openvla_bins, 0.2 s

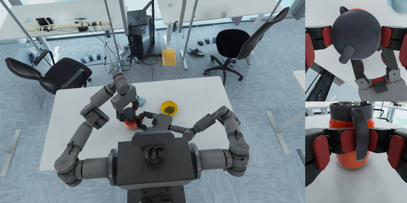R -131 147 1414, -89 -17 42, 37 -81 47, 1. L -182 93 1334, 2 51 86, 70 -62 35, 85. Camera 1395, -2 -51 -86

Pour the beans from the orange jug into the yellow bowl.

128 128 128 128 128 128 0 129 134 138 128 128 128 159
